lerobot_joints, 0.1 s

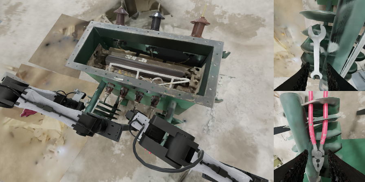R joints 79 157 95 -47 -4 -89, 56 50 655, -14 -32 -94, 21 91 -35, 42. L joints 82 141 51 2 -1 82, 42 581 653, 0 4 -100, 0 -100 -4, 35. Camera 79 27 1461, 22 24 -94, 33 -93 -16
{"right_j1.pos": 78.7, "right_j2.pos": 157.4, "right_j3.pos": 94.7, "right_j4.pos": -47.2, "right_j5.pos": -4.4, "right_j6.pos": -89.0, "right_grip.pos": 44, "left_j1.pos": 81.7, "left_j2.pos": 140.5, "left_j3.pos": 50.8, "left_j4.pos": 2.0, "left_j5.pos": -1.0, "left_j6.pos": 81.5, "left_grip.pos": 37}

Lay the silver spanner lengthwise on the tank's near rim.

{"right_j1.pos": 78.6, "right_j2.pos": 159.6, "right_j3.pos": 95.9, "right_j4.pos": -46.9, "right_j5.pos": -4.7, "right_j6.pos": -87.2, "right_grip.pos": 46, "left_j1.pos": 81.5, "left_j2.pos": 142.5, "left_j3.pos": 53.0, "left_j4.pos": 1.9, "left_j5.pos": -0.9, "left_j6.pos": 80.8, "left_grip.pos": 38}
